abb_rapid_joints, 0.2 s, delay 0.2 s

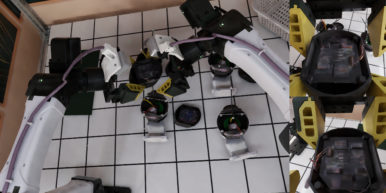R joints 38 123 122 -59 -61 -55, 302 107 252, -34 84 -42, 93 36 -4, 91. L joints -3 75 68 -48 53 48, 293 153 257, 30 -81 -50, -94 -35 0, 60. Camera -10 -20 877, 36 22 -91, 8 -98 -20
T_ROB_R: MoveAbsJ [37.9,123.2,121.6,-59.1,-60.6,-55.0], vmax, fine, tool0;
T_ROB_R: g_MoveTo 91.4;
T_ROB_L: MoveAbsJ [-3.1,74.8,68.2,-48.1,52.5,47.7], vmax, fine, tool0;
T_ROB_L: g_MoveTo 60.3;

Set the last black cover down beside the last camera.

T_ROB_R: MoveAbsJ [38.3,123.7,122.8,-56.9,-59.7,-53.4], vmax, fine, tool0;
T_ROB_R: g_MoveTo 92.1;
T_ROB_L: g_MoveTo 40.8;
